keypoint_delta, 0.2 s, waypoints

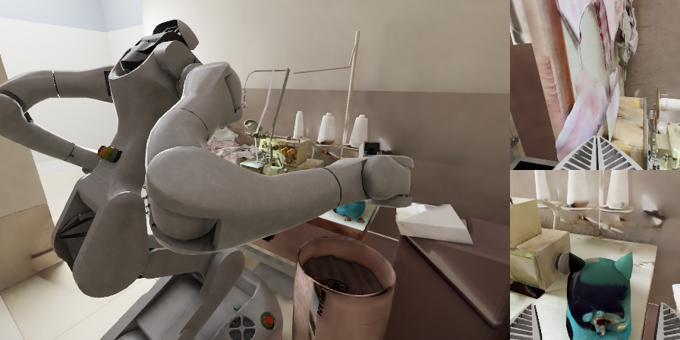R 300 298 690, 21 41 89, 97 0 -23, 119. L -229 406 1011, 78 28 56, 23 -96 17, 0. Camera 443, 0 34 94, 100 0 0

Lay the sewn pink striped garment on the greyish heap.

R500500500496500501504500499 L481522484508457502503501499
